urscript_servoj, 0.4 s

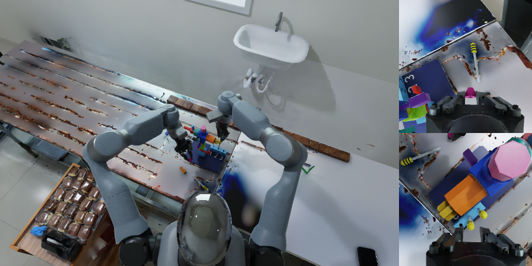R joints -118 -79 76 64 49 -8 -73, 585 -70 143, 1 2 -100, 91 42 2, 29. L joints 118 63 -73 -80 -51 -23 69, 470 84 102, -24 -33 -91, -65 76 -10, 20. Camera -125 12 1229, 56 2 -83, 7 -100 2
servoj([-2.0603, -1.3813, 1.3213, 1.1167, 0.8541, -0.1432, -1.2680]) # right
rq_move(184) # right
servoj([2.0668, 1.0919, -1.2824, -1.3953, -0.8962, -0.4048, 1.2022]) # left
rq_move(206) # left

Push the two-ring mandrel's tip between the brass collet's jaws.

servoj([-2.0932, -1.3815, 1.3165, 1.1228, 0.8632, -0.2082, -1.2336]) # right
rq_move(181) # right
rq_move(237) # left
